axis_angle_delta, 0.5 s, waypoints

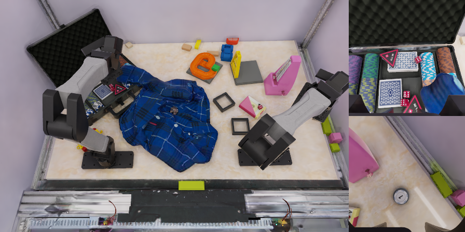R 130 -450 117, 44 -31 -84, -58 -81 0, 64. L 307 303 130, 51 42 -75, 63 -78 -1, 38. Camera -325 20 950, 48 2 -88, -1 -100 -3

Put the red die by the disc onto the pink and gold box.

right position: 0.0 0.0 0.0; gripper: 6.4
left position: 2.2 1.5 -7.6; rotation: -0.49 0.62 -0.60 0.8; gripper: 3.6
